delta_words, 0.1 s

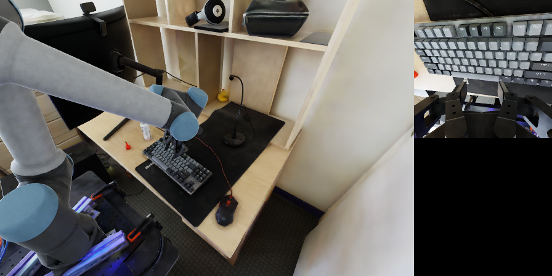R -164 527 510, -46 88 -8, 64 27 -72, 46. Camera 630, 0 66 75, 100 0 0

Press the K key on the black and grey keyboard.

R up 21 tipaway 0 open 39
